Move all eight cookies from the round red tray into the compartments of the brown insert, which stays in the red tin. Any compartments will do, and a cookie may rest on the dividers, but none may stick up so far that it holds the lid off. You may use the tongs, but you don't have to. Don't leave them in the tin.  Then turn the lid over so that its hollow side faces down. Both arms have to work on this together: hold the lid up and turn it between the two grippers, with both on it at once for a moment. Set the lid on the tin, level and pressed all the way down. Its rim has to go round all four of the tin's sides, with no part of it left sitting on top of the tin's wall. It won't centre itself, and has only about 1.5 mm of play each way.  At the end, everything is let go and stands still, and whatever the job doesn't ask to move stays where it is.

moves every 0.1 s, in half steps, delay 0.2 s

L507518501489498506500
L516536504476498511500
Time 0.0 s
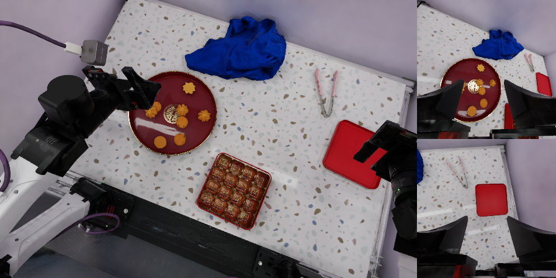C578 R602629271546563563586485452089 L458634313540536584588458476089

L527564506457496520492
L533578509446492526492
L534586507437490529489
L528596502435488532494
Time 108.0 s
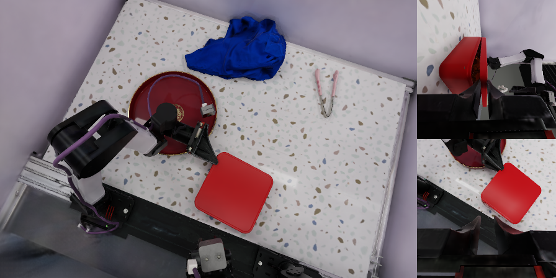C578 R500644222483559579598500521032 L507671267593507465506400496014

L506500503
L507500501
L506500503
L506498503
L503498503
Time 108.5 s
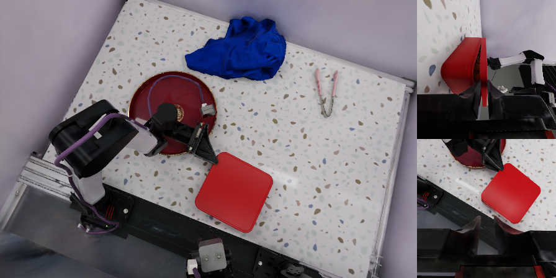C578 R500644222483559579598500521032 L507672268593507465507400497014

L503496503
L503496503
L503496503
hold
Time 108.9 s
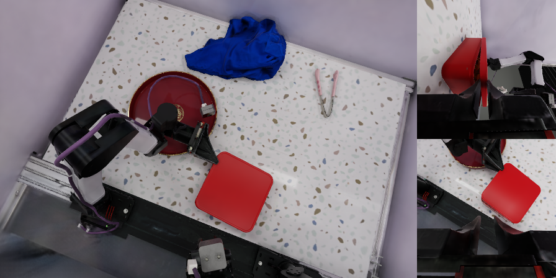C578 R500644222483559579598500521032 L507672268594507466507400497014

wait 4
L499498501
L496498502
L494498503
L492498503
L492498500
L490498502
L490500502
L490500502
L492500500
L490498502
L490500502
L492500500
L492500500
L493500496
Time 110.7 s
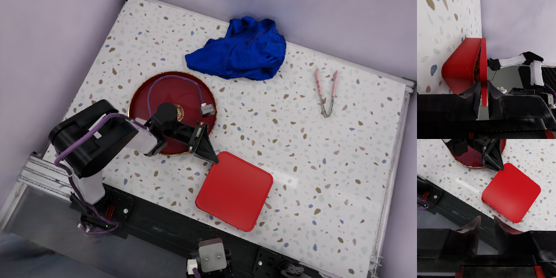C578 R500644222483559579598500521032 L507672268594508466507400498014

L496498496
L497498494
L498498496
L498496496
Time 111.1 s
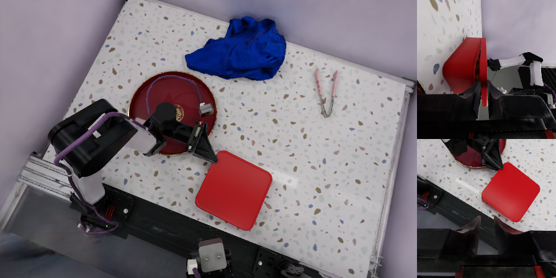C578 R500644222483559579598500521032 L506672269594508467508400498014

L498498496
L498498496
L498498496
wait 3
L497498500500500500514
L494498500500498500507
L454492517497484503506
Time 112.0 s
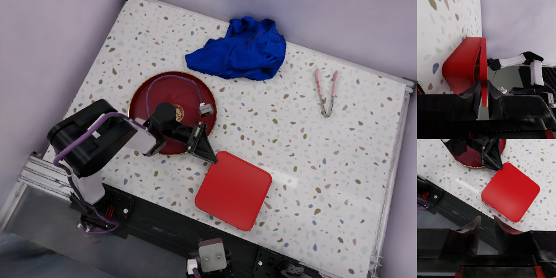C578 R500644222483559579598500521032 L506672268594508467507400498014

L418484539493468505500
L428484540496470504500
L464486530499480501500
L500498508
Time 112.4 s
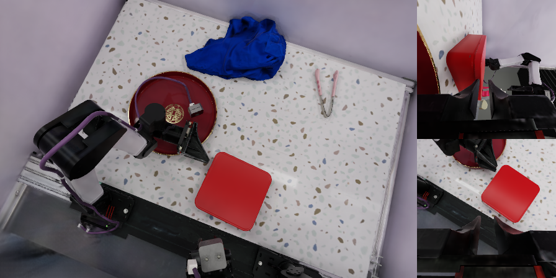C578 R500644222483559579598500521032 L498671270596508474509400500021

L508510497493500505500
L508512497493500505500
L508512497493500505500
L507512498493500505500
L506512503493498505500
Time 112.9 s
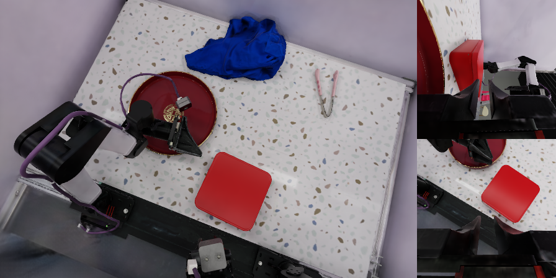C578 R500644222483559579598500521032 L494668273598508480507400498021

L503512506493496505500
L503510506494496503500
L503504506
L503500506
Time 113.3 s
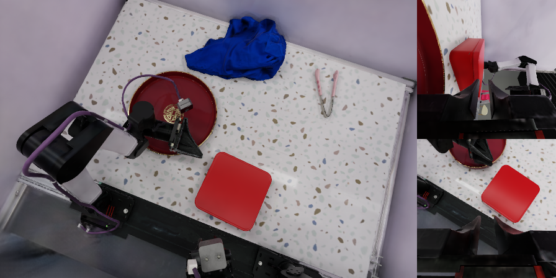C578 R500644222483559579598500521032 L495669272597508479508400500021

L502496504
L502496504
L501496501
L501496501
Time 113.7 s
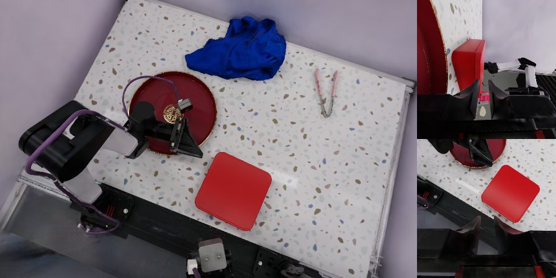C578 R500644222483559579598500521032 L495670273598509480510400502021

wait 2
R507510525489500498495 L483478503503500500508
R512522549479500497494 L468458508503500500508
R520536590460498496489 L445428512503502500518
R521546615447496495492 L425408513504502498512
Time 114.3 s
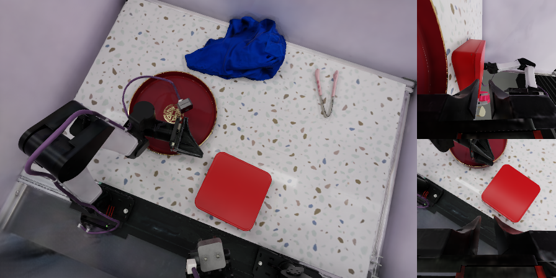C578 R501645223484561578598499521029 L495669273598509480510401503025

R512552623438488497488 L429426506500504500513
R500556620433478498493 L442452495494508503505
R486552618432472503490 L463486484487510505500
R485544622434472507495 L475504483486510503500
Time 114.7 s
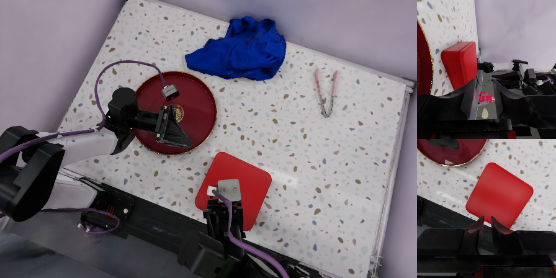C578 R509651239494576565599499511018 L488656278598508484507400496041

R490546616435476508488 L482504484490508502500
R503552606434478507493 L487498488496506499500
R504558561451482506500 L487498491
R505556521468486506500 L488494492
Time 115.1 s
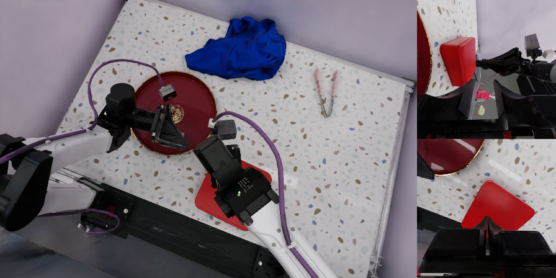C578 R511662263493594532599502515002 L485655277598510481510401501044

R501540487482488505500 L490494493
R492524488492492506500 L493496493
R494516495495496506500 L496496496
R493512499497498506500 L498498496
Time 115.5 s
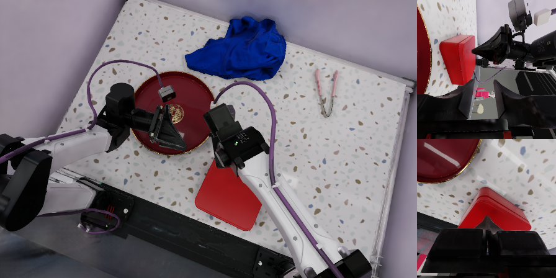C578 R513671269493598516598504519000 L484655276597509480510400502044

R493506502497498506500
R493504502
R493504502
R494504503
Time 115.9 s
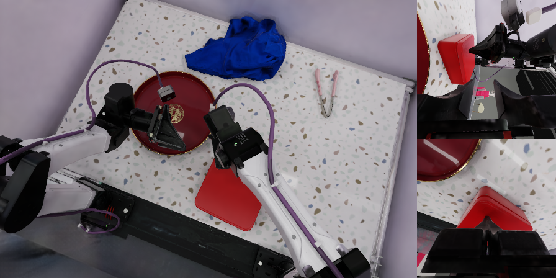C578 R513672268492598515598505520000 L483654276597509479509400501044

R496504502
R497504503
R497504503
hold
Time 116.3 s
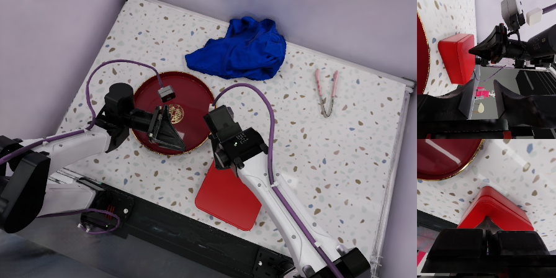C578 R512672268490598515598507521000 L483655275597509479509400501044

hold
R500496503
R500494503
R500494503
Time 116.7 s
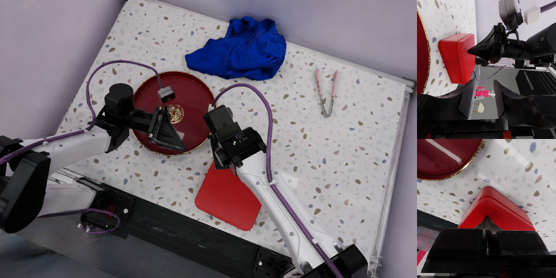C578 R511673268490599513597507521000 L483655275597509479509400501044

R500500503
R500504503
R501512501
R503520497499500499500
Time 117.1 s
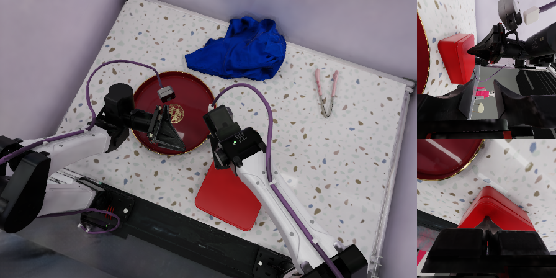C578 R511673268490599513597507521000 L483655275597508479509400501044

R508526491496502496500
R511532485493502493500
R513536482491502492500
R513538482490500493500
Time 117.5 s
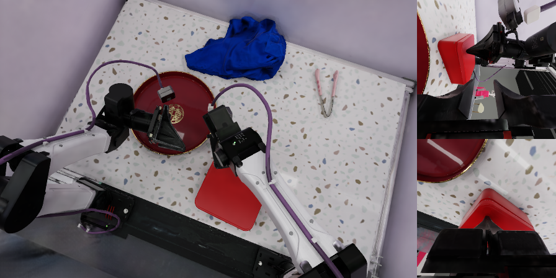C578 R511674269489598514597508521000 L483655275597508479509400501044

R515544478488502492500
R516550477487502491500
R519556474485500489500
R519560471483500489500
R519560471483500489500
R519560471483500489500
R519560471484500488500
R519558471484500488500
R519558471484502488500
R520558472483502489500
R520558472483502489500
R519558471483502489500
R519558471483500489500
R519558471483500489500
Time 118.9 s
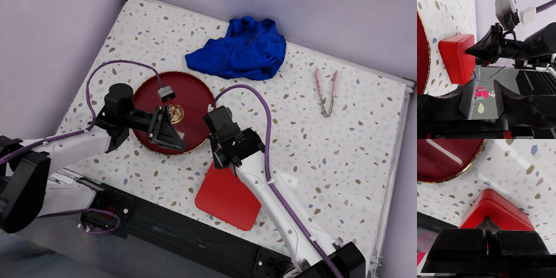C578 R511675269489598514597508521000 L483655276597509479509400501044

R519556471483502489500
R519556471484500488500
R520556472484502488500
R519556471483502489500
R519556471483502489500
R519554471483500489500
R519554471483500489500
R519552471483502489500
R519552471483500489500
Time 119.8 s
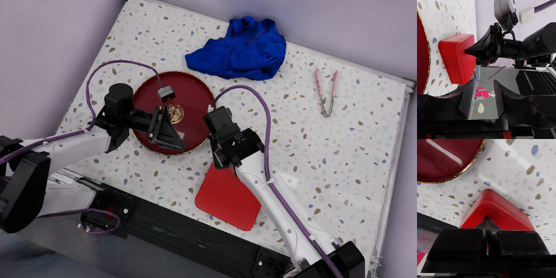C578 R511675269489598514597508521000 L483655276597509479509400501044

R519552471483500489500
R519552471483500489500
R519552471483500489500
R519552471483500489500
R519552471483500489500
R512530478488500492514
R507510487493500496507
R504478493506498503508
R508448500519494504500
R522422488537486513507
R539400476555478521507
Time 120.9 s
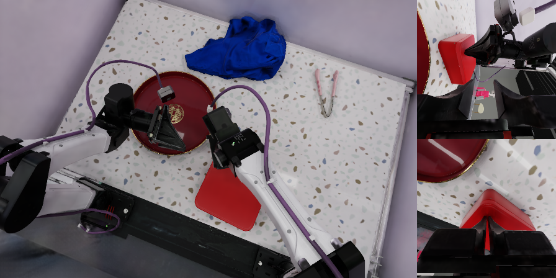C578 R510675268488598514597509522007 L483655276597509479509400501044

R564394461570474527511
R578398463581472534507
R588418461582470535511
R588432458581466534507
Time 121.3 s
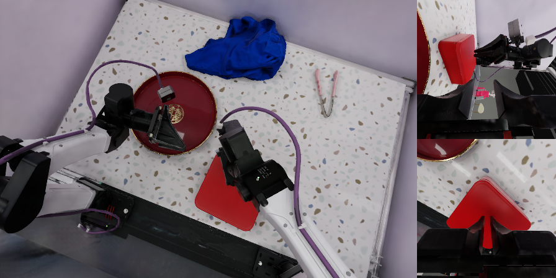C578 R519668260480593530594510532017 L483655276597509479509400501044

R583436457582462532511
R579434453583458531507
R571436446582456529510
R566440438577450525506
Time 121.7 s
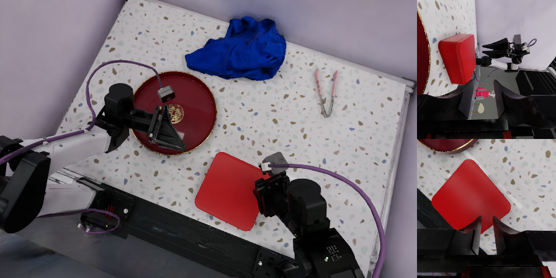C578 R537662250463574556589511544029 L483655276597509479509400501044

R537450442563450520507
R506464443549448518500
R467474456536450514500
R455470472527458512500
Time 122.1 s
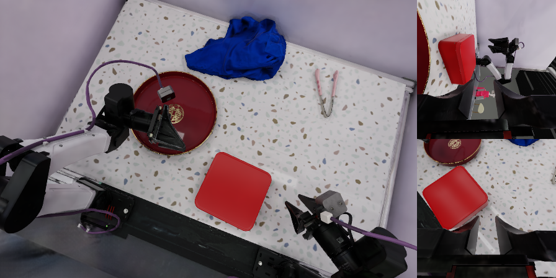C578 R556656244455549575587503550039 L483655276597509479509400501044

R458462486524472506500
R470462494521482503500
R479464497516488504500
R483466498513490504500
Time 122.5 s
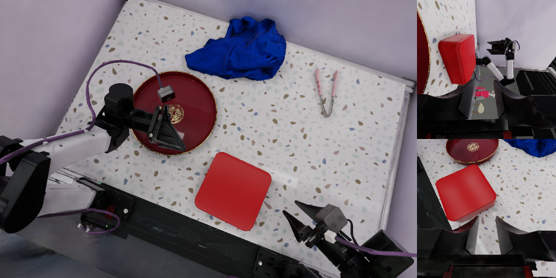C578 R553657240442541570578502563040 L483655276597509479509400501044

R486472498510494504500
R490482499506496503500
R494492497
R499498499
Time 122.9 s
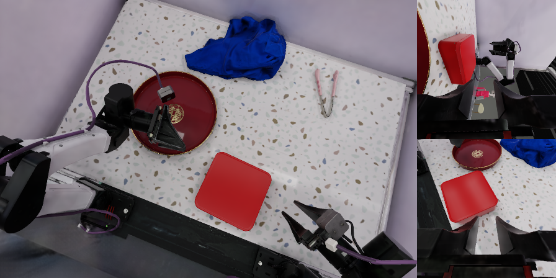C578 R551653240439537570575499566040 L483655276597509479509400501044

hold
hold
R503504503
R503504503
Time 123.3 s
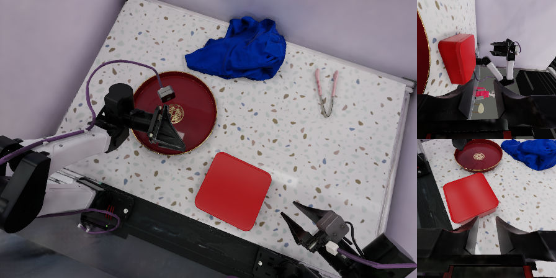C578 R550652239438536570574499567040 L483655276597509479509400501044

hold
hold
hold
hold
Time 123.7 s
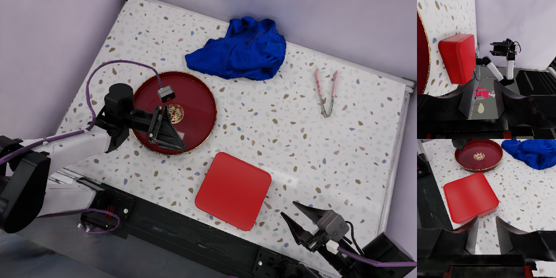C578 R550652239438536569574500567040 L483655276597509479509400501044

hold
hold
hold
hold
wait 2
